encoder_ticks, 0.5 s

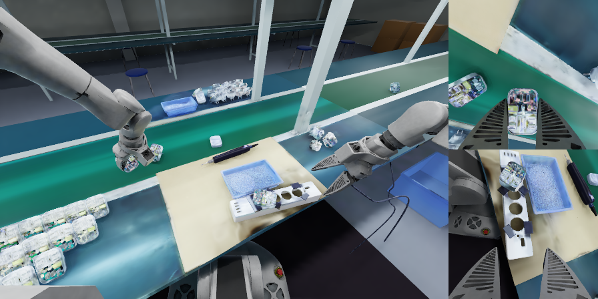R joints -71 -78 -7 -102 6 1 70, 314 -337 102, 18 37 -91, 96 12 24, 91. L joints -46 33 160 -102 -11 32 -41, 427 419 85, 28 44 -85, -85 53 -1, 59. Base. Camera -108 23 631, 75 -1 -66, -1 -100 0
1246,1161,1967,890,2114,2058,2847,91,1526,2420,3863,890,1924,2416,1582,59,0,0,2048

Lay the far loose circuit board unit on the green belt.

1246,1161,1967,890,2114,2058,2847,92,1601,2426,3828,1000,1945,2375,1567,18,0,0,2048
